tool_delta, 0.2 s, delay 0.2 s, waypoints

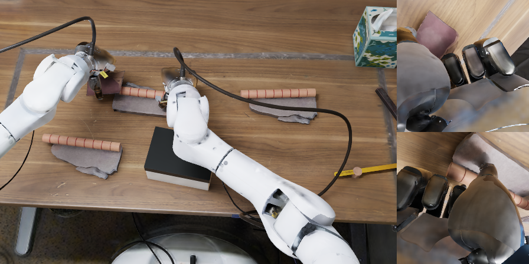R -88 1082 646, -20 98 4, -21 -1 -98, 45, tips -24 -139 242, -22 -193 243, -3 -143 149, 20 -139 146, 38 -145 136. L -259 1051 666, -19 98 2, 12 1 99, 73, tips -29 122 243, -30 209 243, -4 148 149, 15 150 144, 34 154 132. Camera 1114, 0 90 44, 100 0 0

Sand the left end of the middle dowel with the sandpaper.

R499499498500499500465t505487496i503514497 L499500505500500500487t500500500i500499500m500500500
